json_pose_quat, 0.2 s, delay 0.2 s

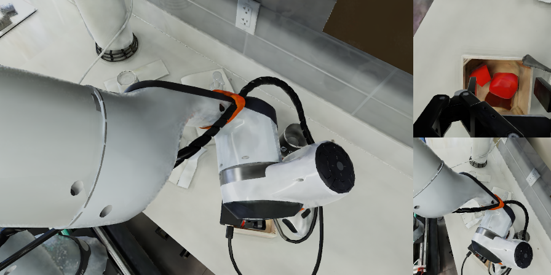R 414 -185 158, -10 21 -97, 75 66 6, 67. Camera 242 -236 820, 29 33 -90, 75 -66 0
{"arm": {"position": [0.414, -0.185, 0.158], "rotation": [0.089, -0.405, -0.907, -0.075], "gripper": 0.067}}

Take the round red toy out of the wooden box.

{"arm": {"position": [0.448, -0.188, 0.123], "rotation": [0.094, -0.465, -0.879, -0.051], "gripper": 0.066}}
